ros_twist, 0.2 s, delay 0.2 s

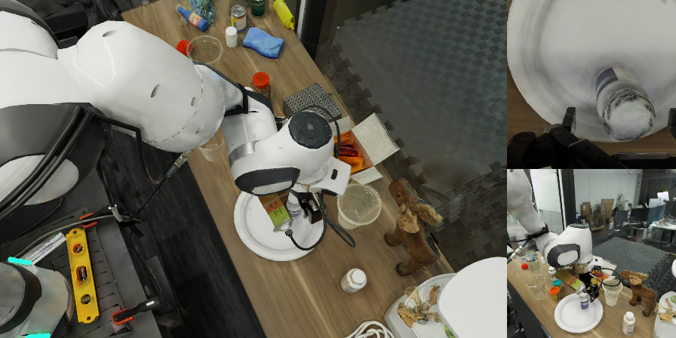R 600 -18 60, 4 0 -100, 0 100 0, 81. Camera 364 -270 948, 18 38 -91, 90 -43 0

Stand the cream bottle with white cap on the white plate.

twist: {linear: {x: 0.032, y: -0.194, z: 0.033}, angular: {x: 0.00, y: -0.47, z: -0.01}}
gripper: {position: 0.081}
